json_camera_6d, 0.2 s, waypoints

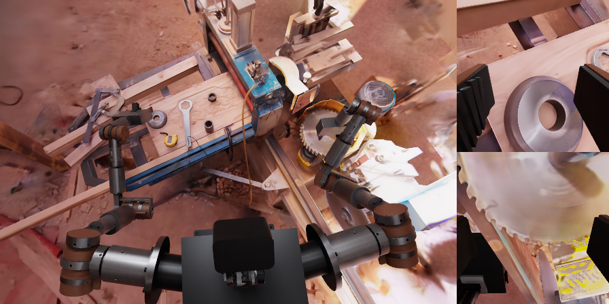R 446 -72 1292, 1 34 94, 100 -9 2, 72. L -387 -194 1354, 29 -43 86, 94 -2 -33, 51. Camera 1291, -1 -33 -94
{"right": {"position": [0.446, -0.072, 1.292], "rotation": [-0.088, -0.937, 0.339, 0.996, -0.087, 0.018], "gripper": 0.072}, "left": {"position": [-0.387, -0.194, 1.354], "rotation": [-0.154, -0.904, -0.399, 0.945, -0.017, -0.328], "gripper": 0.051}}

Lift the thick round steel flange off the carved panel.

{"right": {"position": [0.446, -0.072, 1.292], "rotation": [-0.088, -0.937, 0.339, 0.996, -0.087, 0.018], "gripper": 0.072}, "left": {"position": [-0.388, -0.191, 1.355], "rotation": [-0.159, -0.904, -0.397, 0.943, -0.020, -0.332], "gripper": 0.050}}
